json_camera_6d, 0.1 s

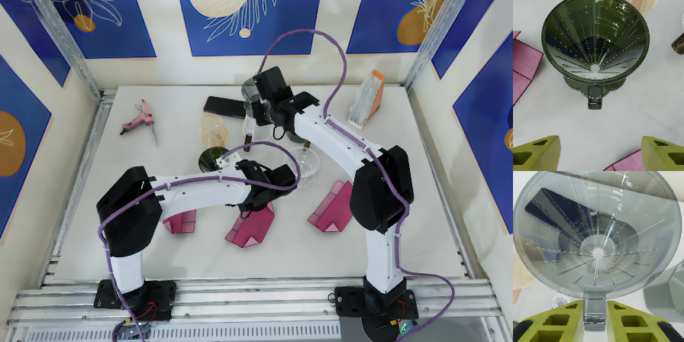R 25 -175 877, -18 -23 96, 96 -24 12, 13. L -61 33 849, -32 -15 93, 85 -48 22, 52. Camera 851, -1 -52 -86
{"right": {"position": [0.025, -0.175, 0.877], "rotation": [-0.197, -0.945, -0.261, 0.964, -0.236, 0.125], "gripper": 0.013}, "left": {"position": [-0.061, 0.033, 0.849], "rotation": [-0.418, -0.864, -0.281, 0.849, -0.481, 0.217], "gripper": 0.052}}

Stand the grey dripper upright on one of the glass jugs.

{"right": {"position": [0.022, -0.167, 0.893], "rotation": [-0.221, -0.947, -0.234, 0.956, -0.258, 0.138], "gripper": 0.000}, "left": {"position": [-0.069, 0.039, 0.845], "rotation": [-0.375, -0.881, -0.289, 0.847, -0.452, 0.279], "gripper": 0.051}}
